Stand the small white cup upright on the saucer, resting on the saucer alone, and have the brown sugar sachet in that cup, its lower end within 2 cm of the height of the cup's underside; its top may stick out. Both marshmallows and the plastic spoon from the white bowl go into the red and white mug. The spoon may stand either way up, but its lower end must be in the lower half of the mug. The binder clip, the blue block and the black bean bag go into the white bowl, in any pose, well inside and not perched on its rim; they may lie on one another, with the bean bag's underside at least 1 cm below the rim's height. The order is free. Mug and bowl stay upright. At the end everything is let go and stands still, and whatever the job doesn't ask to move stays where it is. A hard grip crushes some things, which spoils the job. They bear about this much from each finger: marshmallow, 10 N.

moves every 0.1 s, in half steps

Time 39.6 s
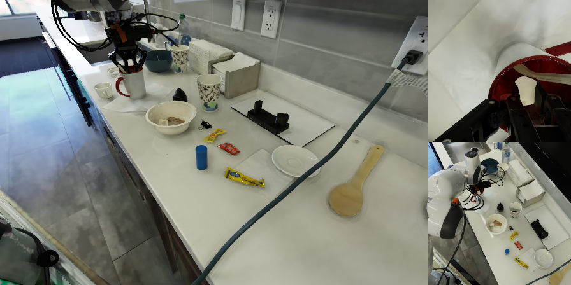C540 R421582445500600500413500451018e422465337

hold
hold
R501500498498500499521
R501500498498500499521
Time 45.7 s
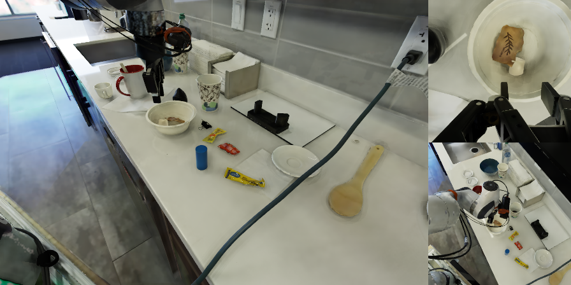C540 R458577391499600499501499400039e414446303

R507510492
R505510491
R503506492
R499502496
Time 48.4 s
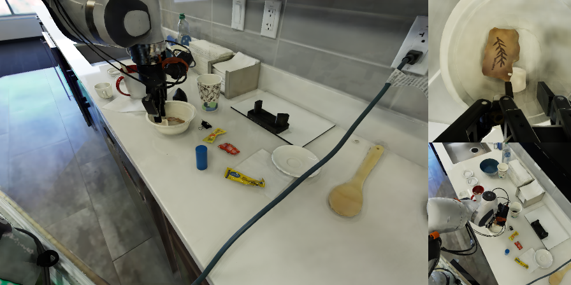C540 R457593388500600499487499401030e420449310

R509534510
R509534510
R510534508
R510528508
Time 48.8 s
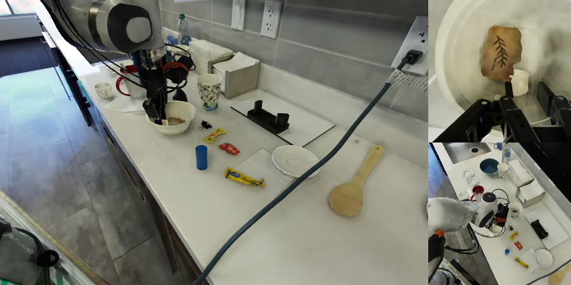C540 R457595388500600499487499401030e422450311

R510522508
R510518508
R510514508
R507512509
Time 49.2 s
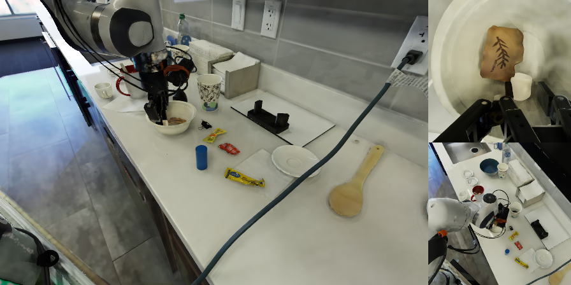C540 R458597388500600500486500401030e423451312

R505510510
R500506511
R499502508
R499498504
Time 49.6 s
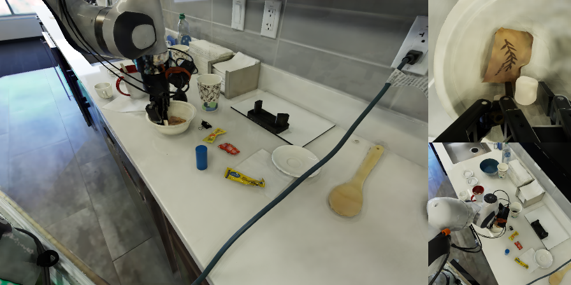C540 R458598390500600500486500401030e424452314

hold
hold
R501498496
R499498496
R499498497
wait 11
R499498497500500500488
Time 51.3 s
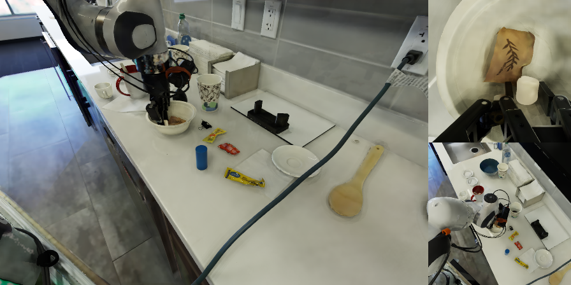C540 R458598390500600500486500401028e424452314

R499498497500500500488
R499498497500500500491
hold
hold
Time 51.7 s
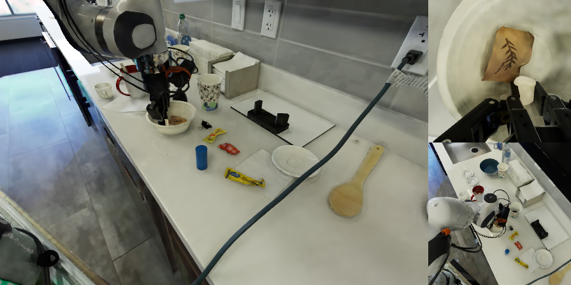C540 R458598390500600500486500401018e424452314

hold
hold
hold
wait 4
R500468500
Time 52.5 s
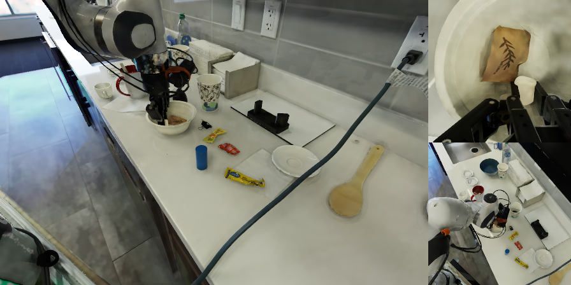C540 R458598389500600500486500401018e423451313

R500436500
R489398519500492500500
R478374539502484501500
R464390561504476501500
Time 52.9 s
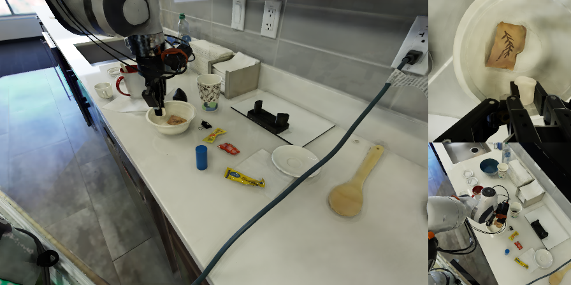C540 R457586391501600499490499401018e418448308

R455416575503470503500
R450448582502466505500
R448470588500464506500
R451478593500464506500
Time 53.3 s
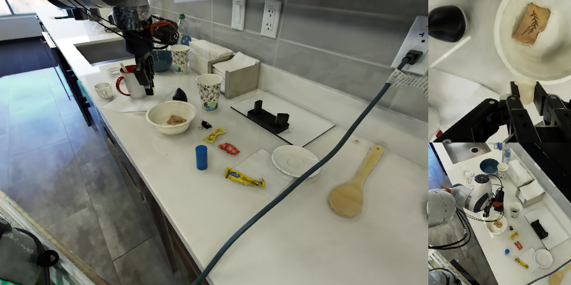C540 R449575400503600500506499400018e413447306

R454484596500464506500
R456488601500462506500
R457490604500462506500
R460492603498462506500
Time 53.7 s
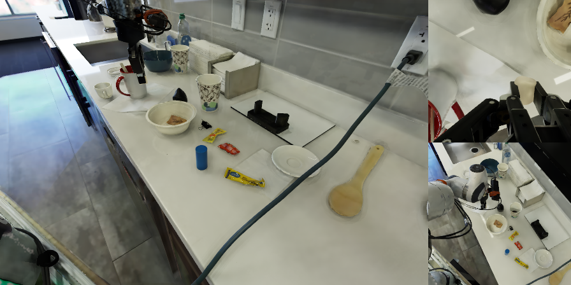C540 R441571411502600500523500403018e414448310

R459492604499462504500
R459492606499462504500
R459492604499462504500
R459492604499462504500
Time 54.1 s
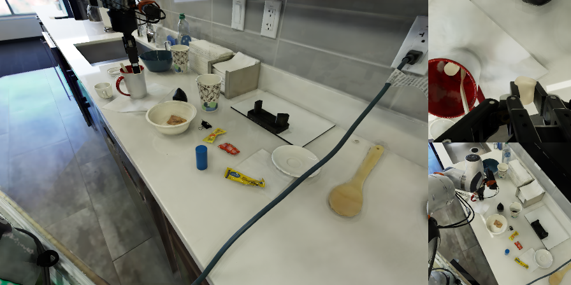C540 R434567423502600500540500408018e416451316

R459492604499462504500
R463494599498464506500
R474500582498472506500
R479510573498476506500
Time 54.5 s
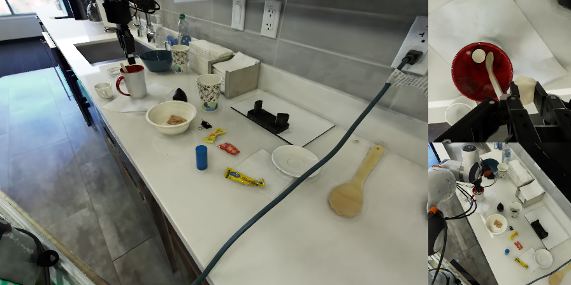C540 R427564433502600500554499416018e417454322

R483518566499480504500
R485520561499480504500
R485520556499482504500
R489520551499486504500
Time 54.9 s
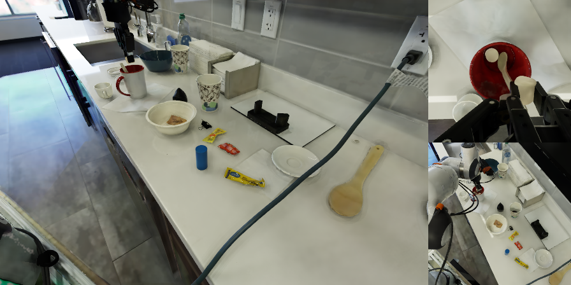C540 R425564438502600500560499420018e419456326

R490518547499488504500
R491518544499488504500
R492518542499488504500
R492518542499488504500
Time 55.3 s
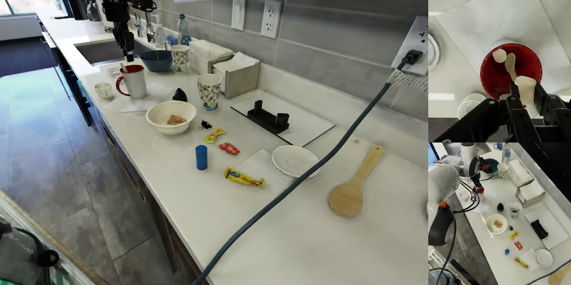C540 R423564441501600500564499423018e419458329

R496518537499490504500
R498516531499492504500
R501516528501494504500
R502516524
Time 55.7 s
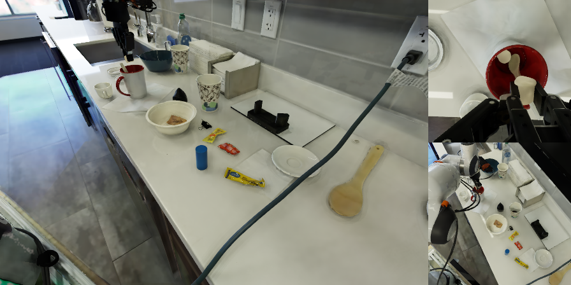C540 R422565443501600500565499424018e420459330

R503516522
R501516522
R502514520
R501512515
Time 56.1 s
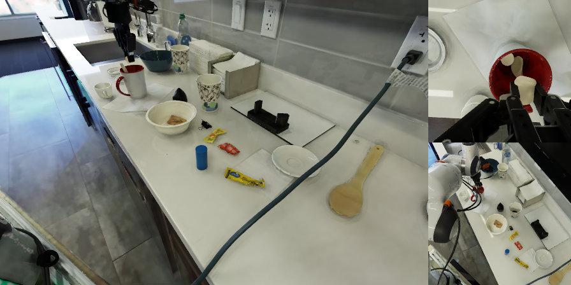C540 R422566445500600500567500425018e420461332

R500506511
R501500504
hold
R501496498
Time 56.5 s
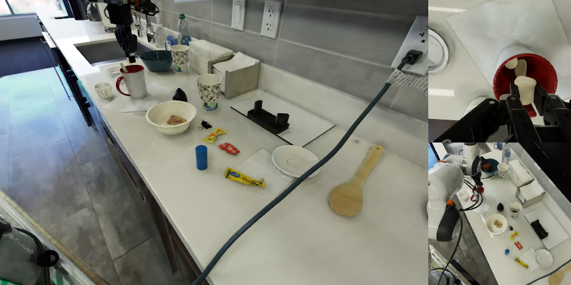C540 R422567446499600500567501426018e421462333

R499496496
R502498494
R502498494
R502498494
R502498494
R500498494
R500498494
R500498494
R500498494
R500498494
R499498496
R499500496
R499500496
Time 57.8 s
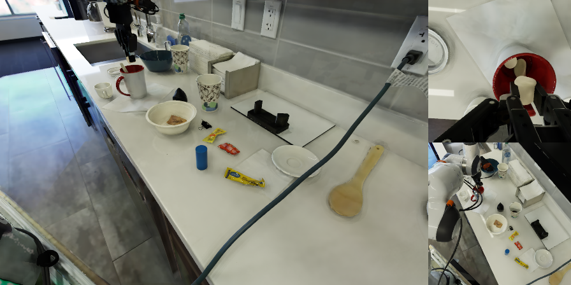C540 R423567446499600500567500426018e421462333

hold
hold
hold
hold
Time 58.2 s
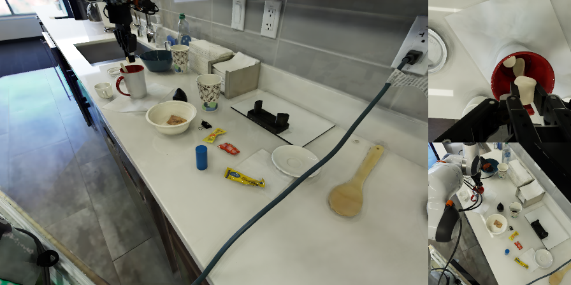C540 R423567445500600500567500426018e421461332

hold
R502526501
R505546498
R504554499
R504558506
R502556511
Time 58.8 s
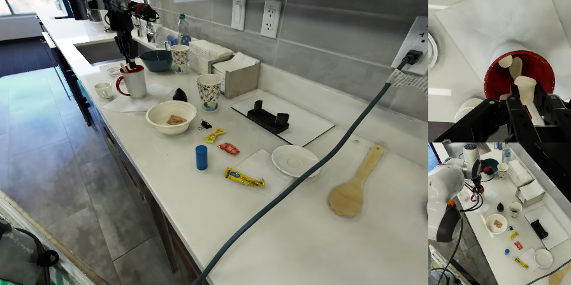C540 R423572443500600499567499426018e422462333

R503550516
R503544516
R505534517
R505530517
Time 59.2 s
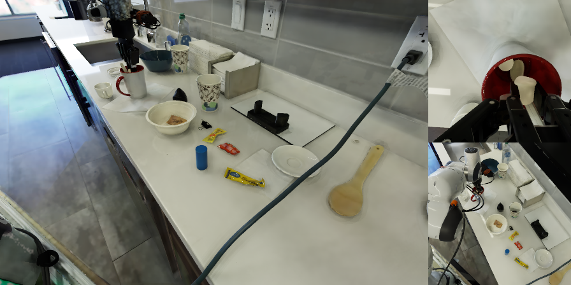C540 R423577443499600498568499427018e423463334

R504528518
R502530518
R502534518
R503534516
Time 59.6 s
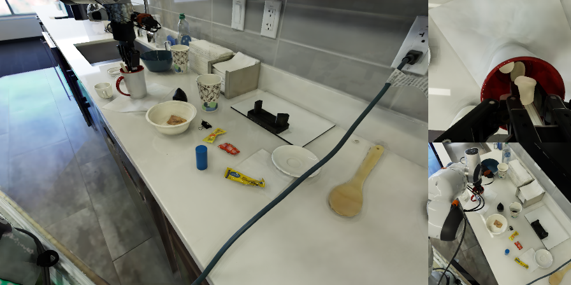C540 R423579443499600499568500427018e423464335

R503528516
R502522518
R502518518
R502514518
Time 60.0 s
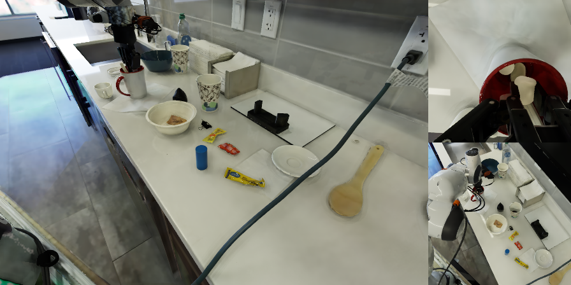C540 R423580443499600499568500427018e423464335

R502514518
R502514518
R501514515
R500510513
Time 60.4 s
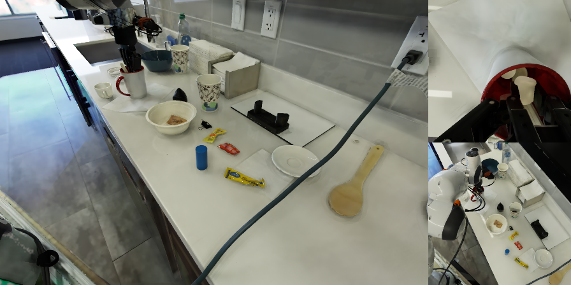C540 R423582444499600500567500426018e423465336

R499504510
R499498508
R502496507
R502496505
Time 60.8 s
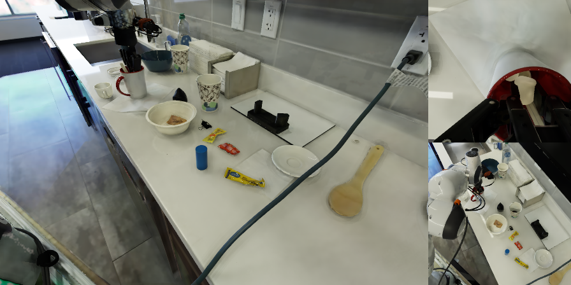C540 R423582445500600500567501426018e423465337

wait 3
R499500496
R499500496
R499500496
R499500496
hold
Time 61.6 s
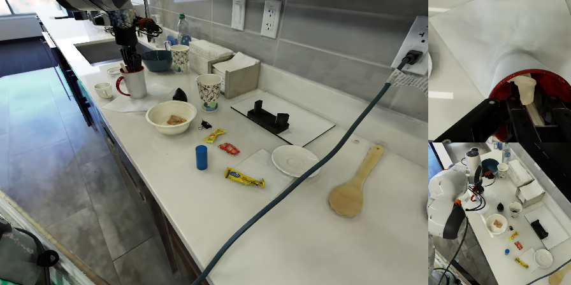C540 R423582445499600500567501425018e423466337

hold
hold
hold
hold
R500498500500500500521
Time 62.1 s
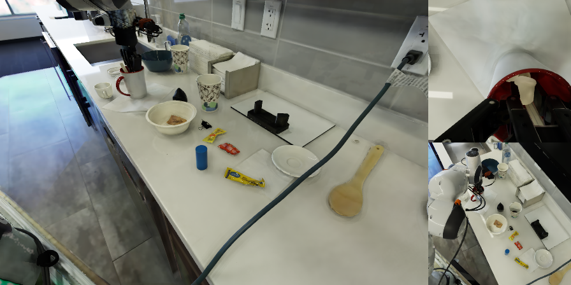C540 R423582445499600500567500425019e423466337

R500498500500500500521
R500498500500500500518
R500498500500500500510
hold
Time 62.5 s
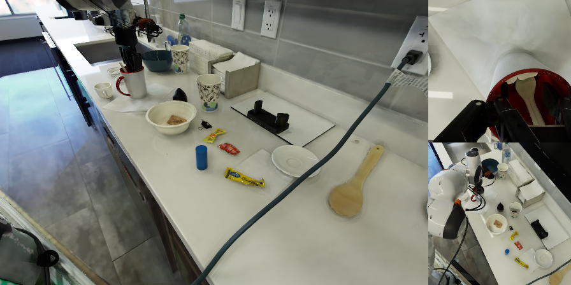C540 R423582445500600500567500425039e423466337

hold
hold
hold
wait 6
R500464500
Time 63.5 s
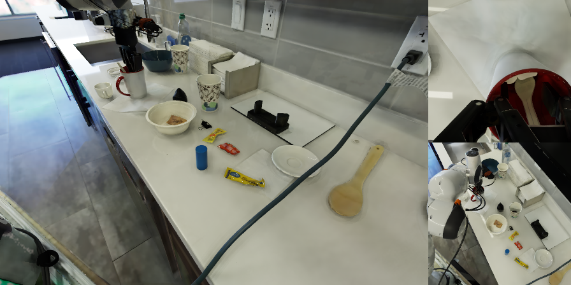C540 R423582445500600500567500425039e423465337

R500430500
R508388490499506502500
R512362477499512504500
R529394453497526509500
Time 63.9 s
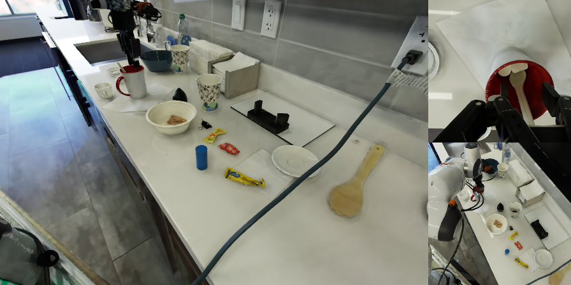C540 R425568445501600499564499423039e422462333

R543436432497536514500
R540480435497534514500
R542514428497538516500
R542528422497542516500
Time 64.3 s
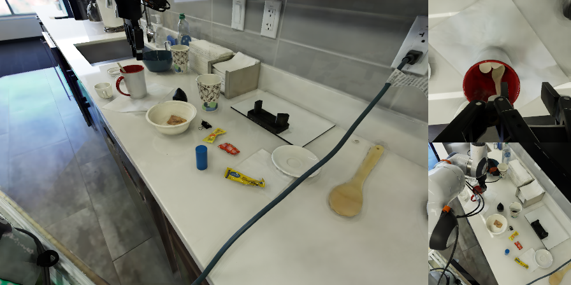C540 R432562438496600497553500415039e422458327

R535526430499538515500
R541524430502540513500
R544524429504544514500
R537520437505540510500
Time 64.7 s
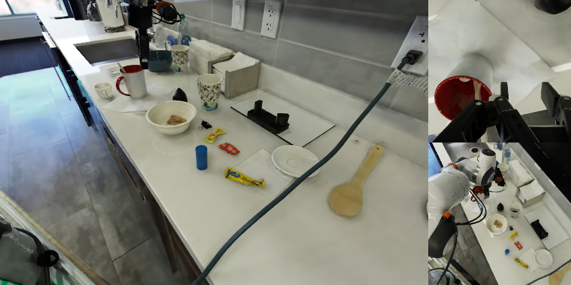C540 R440567428488599496535500406039e424456323

R543522432507542511500
R546522429507544511500
R540518435507540511500
R545520431507542511500
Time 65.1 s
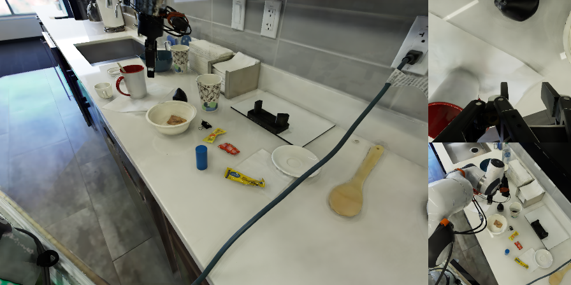C540 R446570421483598498519502402039e424454319

R548522430507544511500
R541520438507540509500
R544520435507542509500
R547522432507546509500
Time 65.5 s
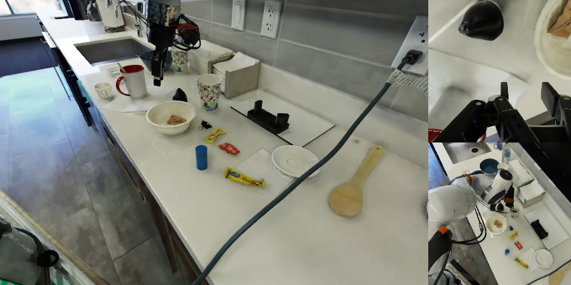C540 R454573411476597503499503400039e425452314

R540518440508540507500
R544518435508542507500
R543518437510540508500
R542516441508540507500
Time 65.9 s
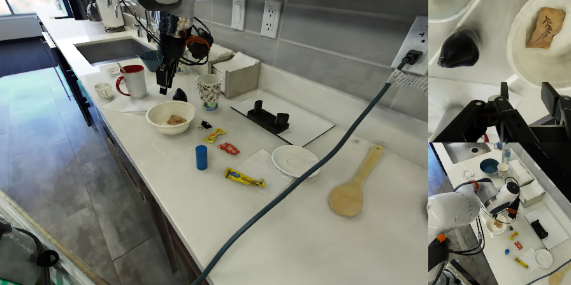C540 R461577403473596510480504402039e426451311

R531512454508530503500
R525510460508524503500
R520508467508522501500
R519506469508522501500
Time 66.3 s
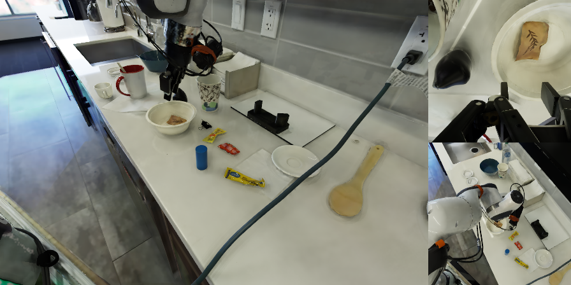C540 R465578398471595514469505405039e426451309

R519506469508520501500
R519506471508518501500
R516506472507514498500
R516504474507514498500
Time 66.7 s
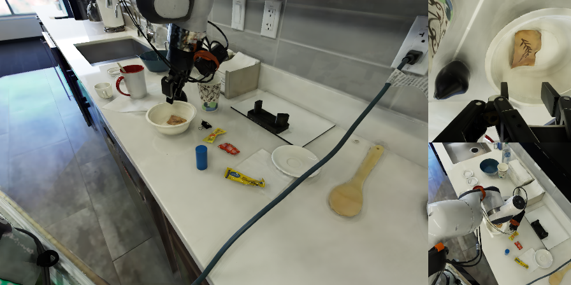C540 R467579396471594517462505408039e426450308

R516504474507512498500
R515504476507512498500
R512502479507510498500
R508502482507508498500
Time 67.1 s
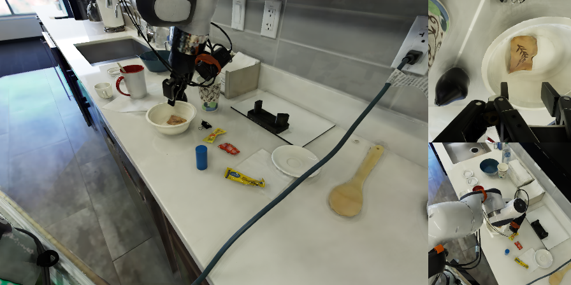C540 R469580394471594518459505409039e426450307

R507500487507506498500
R506498489506504496500
R506498489506504496500
R504498489506504496500
R504500489506504496500
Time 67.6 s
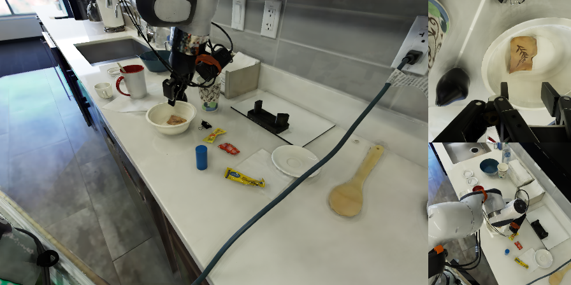C540 R469580394471594519458506409039e426450307

R504500489505504498500
R502500488
R503498491
R502498494
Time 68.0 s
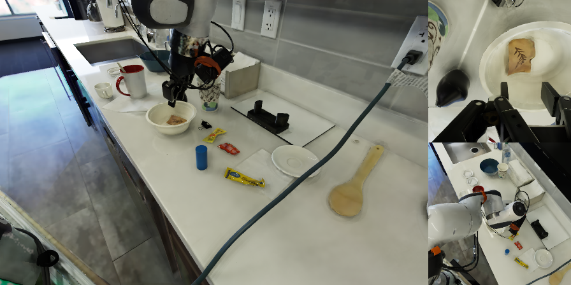C540 R469580392472594521457508410039e425449306

hold
hold
hold
hold
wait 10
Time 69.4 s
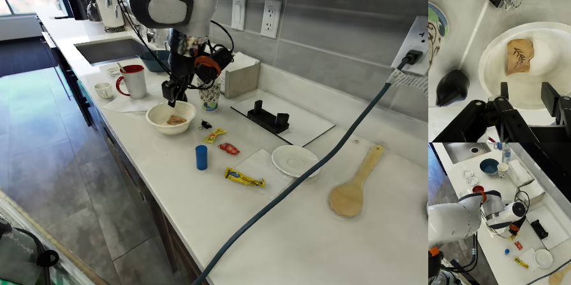C540 R470580392472594522457508410039e425449306

R506528500500502500513
R511554498500502500513
R511554498500502500510
R507562498
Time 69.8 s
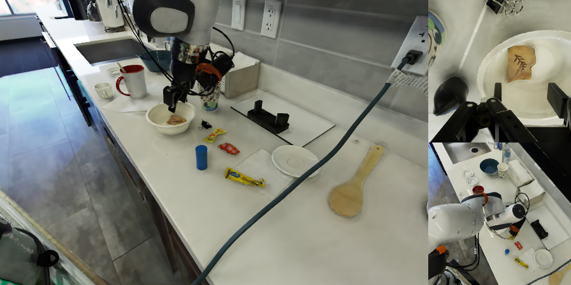C540 R470585392472594522456508411052e427451308

R503558499
R499552502
R499540502
R497534503
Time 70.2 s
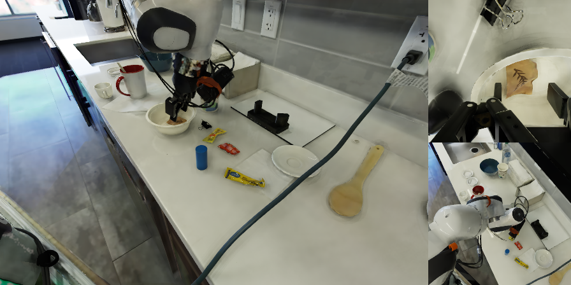C540 R470592392472594521456507411052e431453310

R496528505
R496526505
R496520505
R494520504
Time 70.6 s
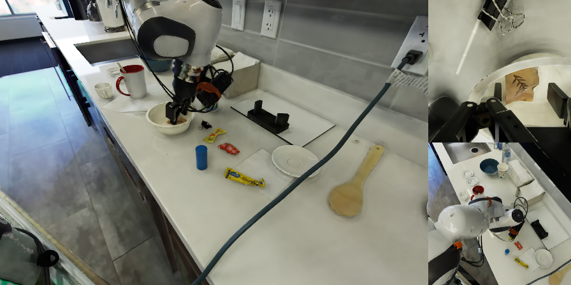C540 R470595392472594521456507411052e433454312

R496520505
R496522505
R496520505
R497516503
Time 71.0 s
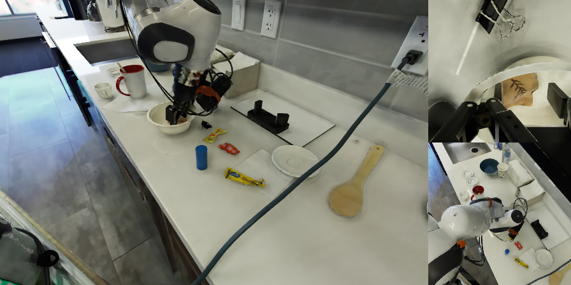C540 R470598392472594521456507411052e434455313

R497510503
R497506503
R497504503
R497504503
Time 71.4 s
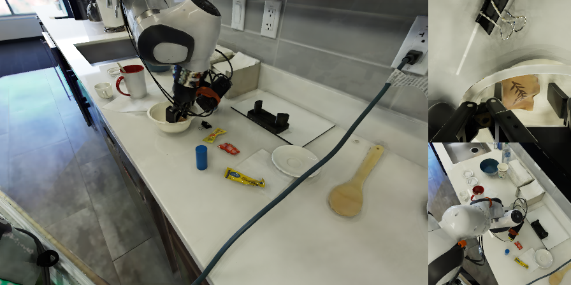C540 R469598392472594522456508411052e434455313

R497504503
hold
hold
hold
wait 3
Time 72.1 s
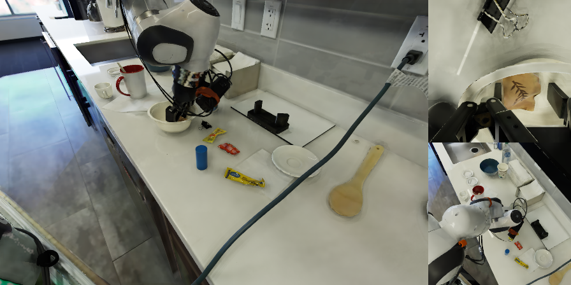C540 R469599393473594522456508411052e434455314

R499502497500500500460
R499502497500500500460
R497502497500500500460
R494504494497500501460
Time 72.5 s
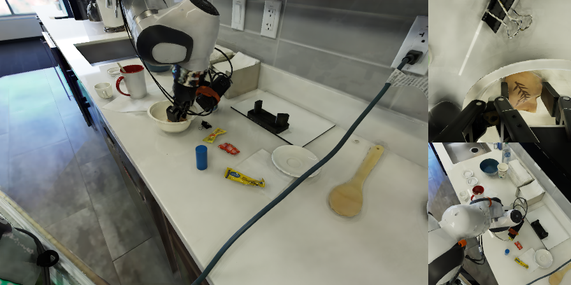C540 R470598393474594523455509411039e434455314

R494504492497500501461
R494504492497500501462
R494504492497500501462
R494504492
R494504492
R494504492
R494504492
R494504492
R494504492
R497472490
R501438490
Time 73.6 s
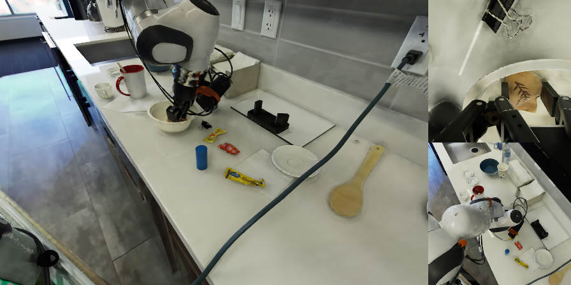C540 R470598393473594523456509411038e433455313

R493392495
R487350500496502499490
R471328511494502494490
R476362509493502491490
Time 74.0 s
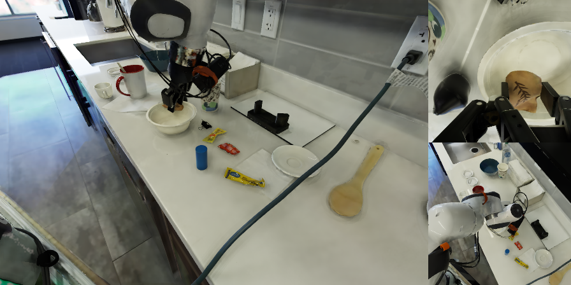C540 R467583395473593523456509411038e426450308

R459368513491502490490
R447374518489504490490
R438366521487504489490
R426362531488504487490
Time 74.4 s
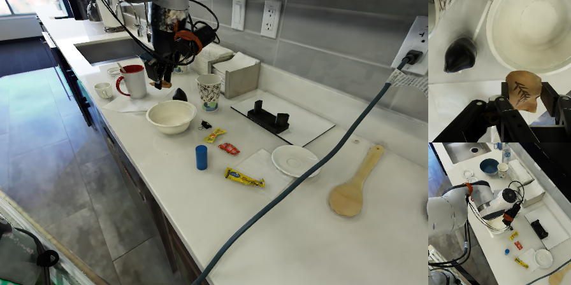C540 R458567400476595520456508411038e416446302

R419362537486506485490
R420388540486506485490
R425416538486506485490
R432438536486506485490
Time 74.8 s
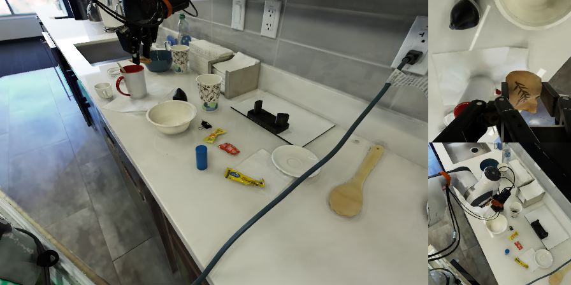C540 R444553408482597517456507410038e407445298

R460458522489506488490
R461468527489508488490
R458472530488508487490
R444476540488508485490
